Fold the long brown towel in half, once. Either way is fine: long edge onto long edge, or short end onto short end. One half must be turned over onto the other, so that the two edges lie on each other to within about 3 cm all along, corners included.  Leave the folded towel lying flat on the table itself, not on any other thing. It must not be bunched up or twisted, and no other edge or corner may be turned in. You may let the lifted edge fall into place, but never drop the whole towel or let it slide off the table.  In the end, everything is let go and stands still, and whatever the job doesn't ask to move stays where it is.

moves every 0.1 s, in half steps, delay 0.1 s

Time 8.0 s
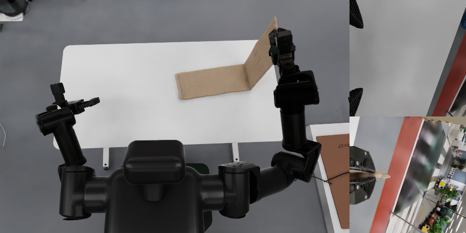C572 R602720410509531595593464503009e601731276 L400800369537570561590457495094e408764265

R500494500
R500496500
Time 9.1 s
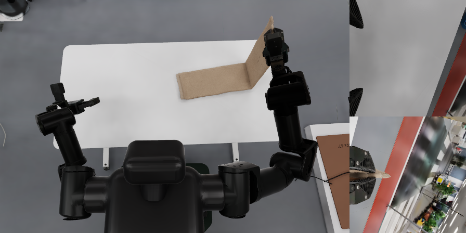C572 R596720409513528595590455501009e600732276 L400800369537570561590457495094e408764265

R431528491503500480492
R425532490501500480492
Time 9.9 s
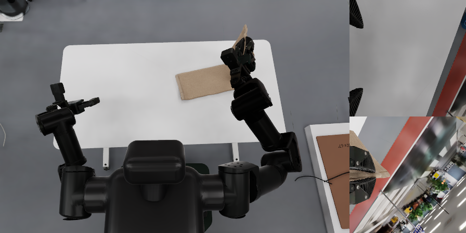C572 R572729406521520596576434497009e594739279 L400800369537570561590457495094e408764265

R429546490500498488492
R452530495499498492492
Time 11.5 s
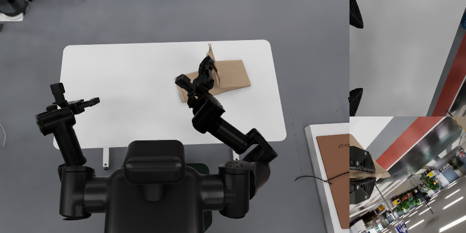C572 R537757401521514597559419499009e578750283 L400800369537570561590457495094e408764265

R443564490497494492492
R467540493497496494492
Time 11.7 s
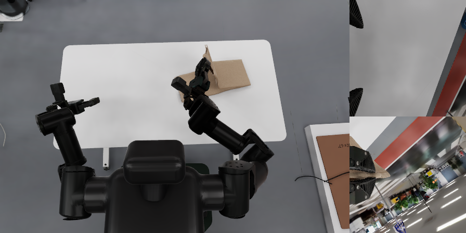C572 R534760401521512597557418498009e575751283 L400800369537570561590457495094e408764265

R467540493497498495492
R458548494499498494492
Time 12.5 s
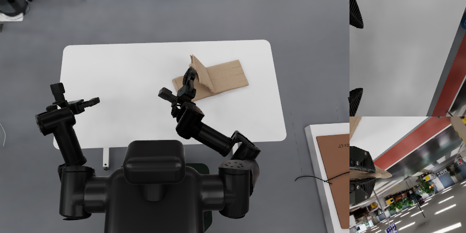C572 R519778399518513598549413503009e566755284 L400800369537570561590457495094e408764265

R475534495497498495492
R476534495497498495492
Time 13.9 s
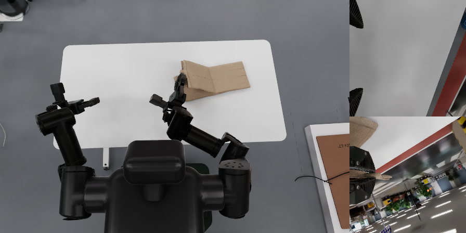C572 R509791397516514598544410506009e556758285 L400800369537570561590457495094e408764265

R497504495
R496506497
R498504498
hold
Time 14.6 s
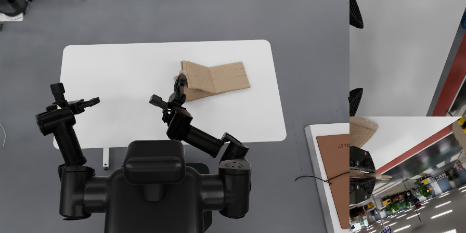C572 R508791397516514598544410506009e556758285 L400800369537570561590457495094e408764265

R494500497498500498540
R470474470498500514540
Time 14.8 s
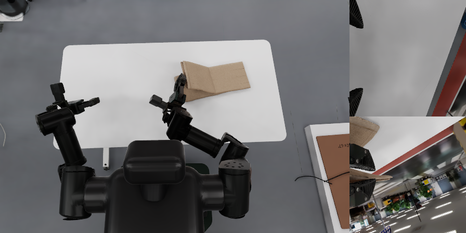C572 R508792396516515598543410507024e556758285 L400800369537570561590457495094e408764265

R453452443496500528540
R466434437495500534529
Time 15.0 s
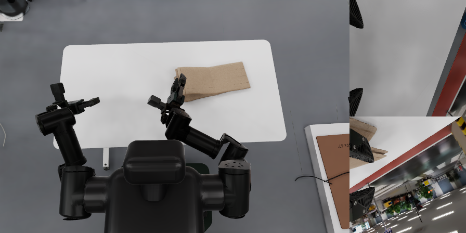C572 R505788393515517597548413508051e556759283 L400800369537570561590457495094e408764265

R496426443493500533518
R530418456495500534507
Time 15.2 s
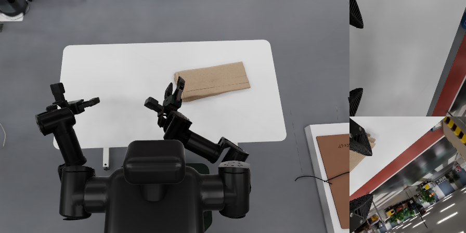C572 R501781386512521597559420510071e557761279 L400800369537570561590457495094e408764265

R552416463496502532500
R574424472496502530500
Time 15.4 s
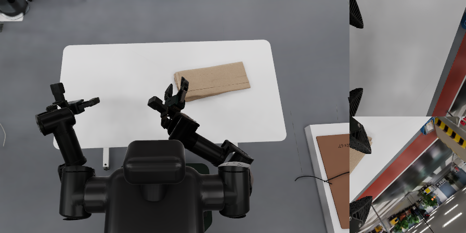C572 R503775383510523597566426511075e560761276 L400800369537570561590457495094e408764265

R586432477496502532500
R589452486496502526500
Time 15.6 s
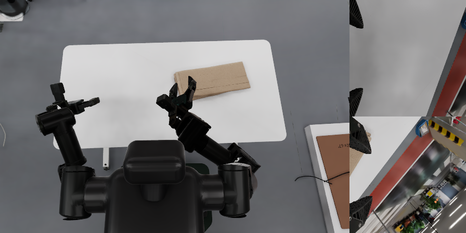C572 R511765379506527596576436513075e566761270 L400800369537570561590457495094e408764265

R582470493497502520500
R579480497496502518500
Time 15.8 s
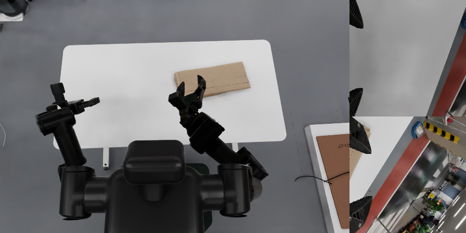C572 R519761378503528596581444514075e572760265 L400800369537570561590457495094e408764265

R551486499499502510500
R552490501499502508500
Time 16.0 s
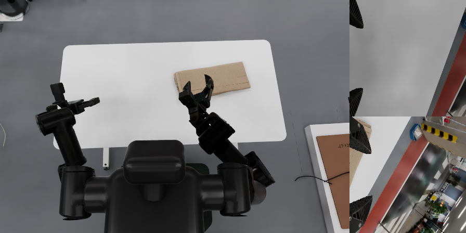C572 R526759378502529596585448514075e576758261 L400800369537570561590457495094e408764265

R560494502496500514500
R582488505498504516500
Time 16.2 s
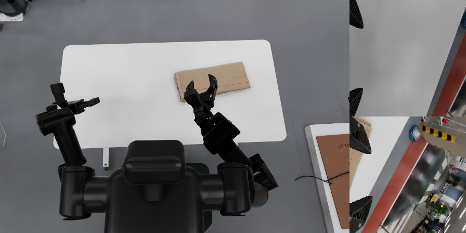C572 R528759378500530595586451515075e578758259 L400800369537570561590457495094e408764265

R554496501499504508500
R554500501499502508500
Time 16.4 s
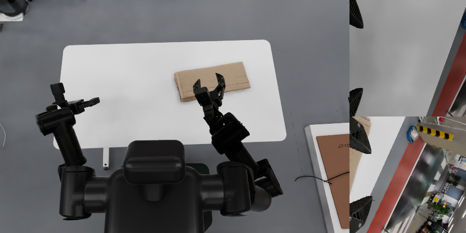C572 R536757378499531595589457515075e581756255 L400800369537570561590457495094e408764265

R562498506498500514500
R582502507496504512500
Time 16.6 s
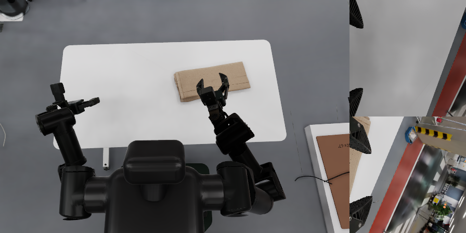C572 R541756379497531595591461515075e583755251 L400800369537570561590457495094e408764265

R556504504497502506500
R546502504497502504500
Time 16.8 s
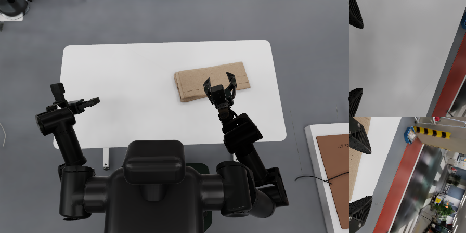C572 R548756379497532595592464515075e585753247 L400800369537570561590457495094e408764265

R540502503499502508500
R540502505499502506500
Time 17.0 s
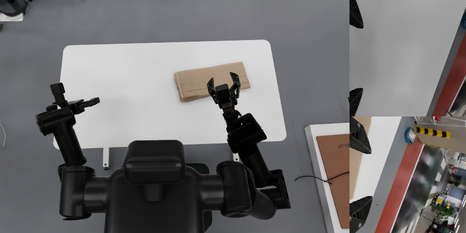C572 R551757380496532595593466516075e585753246 L400800369537570561590457495094e408764265

R532506502497502506500
R526502504
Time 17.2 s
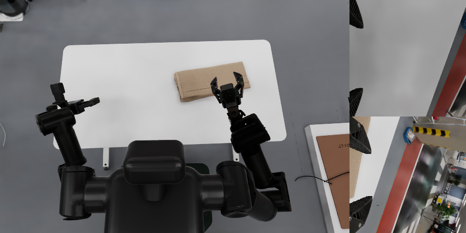C572 R554757380496532595594468515075e586752245 L400800369537570561590457495094e408764265

R522500503
R518502500499500504500
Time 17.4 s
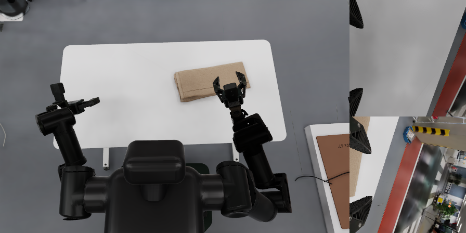C572 R557756381496532594594469515075e586752244 L400800369537570561590457495094e408764265

R518502502
R520504503
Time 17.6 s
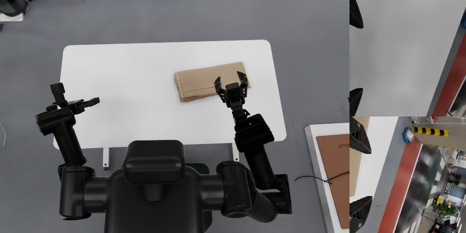C572 R559756381495532594594471515075e587752243 L400800369537570561590457495094e408764265

R518502502497500504500
R512502500
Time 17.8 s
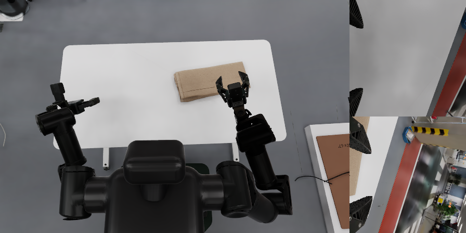C572 R560757381495533594595472515075e587751243 L400800369537570561590457495094e408764265

R508500499
hold
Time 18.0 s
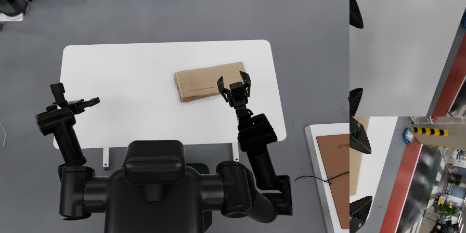C572 R561756381495533594595472515075e587751243 L400800369537570561590457495094e408764265

hold
hold
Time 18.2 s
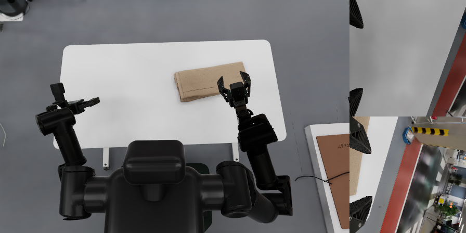C572 R561757381495533594595472515075e587751243 L400800369537570561590457495094e408764265

hold
hold
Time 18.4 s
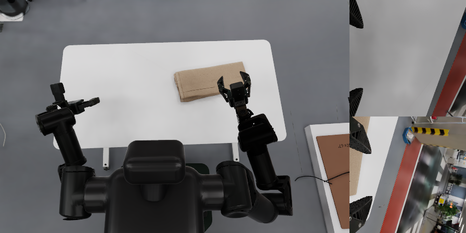C572 R561757381495533594595473515075e587751243 L400800369537570561590457495094e408764265

hold
hold
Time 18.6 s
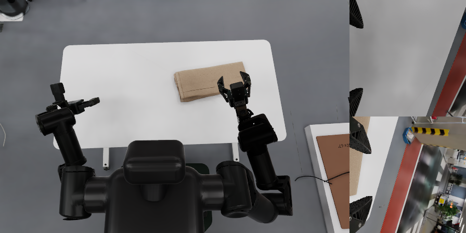C572 R561757381495533594595473515075e587751243 L400800369537570561590457495094e408764265

hold
hold
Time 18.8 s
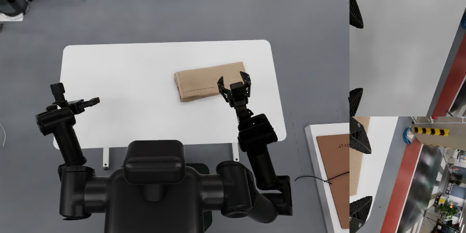C572 R561757381495533594595473515075e587751243 L400800369537570561590457495094e408764265

hold
hold
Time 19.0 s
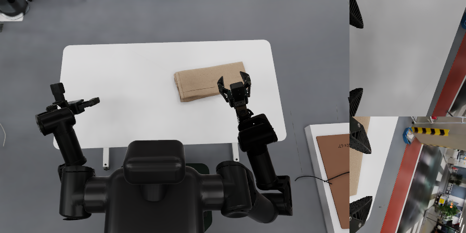C572 R561757381495533594595473515075e587751243 L400800369537570561590457495094e408764265

hold
hold
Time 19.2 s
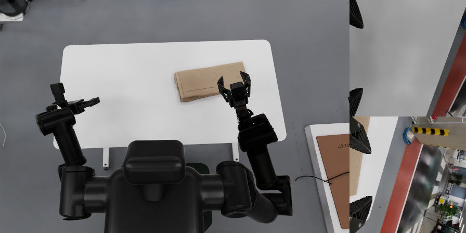C572 R561757381495533594595473515075e587751243 L400800369537570561590457495094e408764265

done
